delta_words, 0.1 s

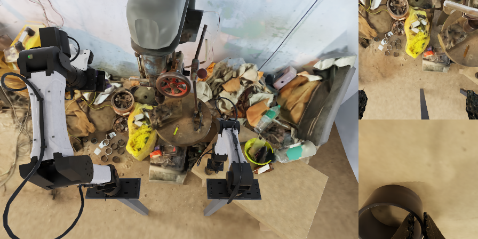R 226 1303 390, 0 100 1, 98 0 -18, 11. L -301 531 447, 1 88 47, 100 0 -1, 94. Camera 1338, 0 86 51, 100 0 0

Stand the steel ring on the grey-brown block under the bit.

R left 2 down 5 near 10 tipnear 1 close 1 L right 0
